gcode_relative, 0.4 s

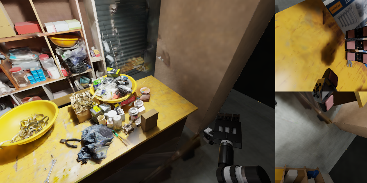R 516 -474 145, 76 18 -62, 19 -98 -6, 117, tips -37 85 167, 68 210 227, 66 239 202, 64 257 170. L 328 750 29, 81 32 -49, 54 -74 41, 73, tips -25 -98 157, -8 -171 179, -13 -191 153, -14 -212 126. Base. Camera 112 -4 816, 78 -2 -62, -3 -100 0

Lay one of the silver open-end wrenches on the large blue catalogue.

T2 G91 G1 X-0.4 Y4.0 Z0.0 A0.0 B0.0 C0.0 S72.7
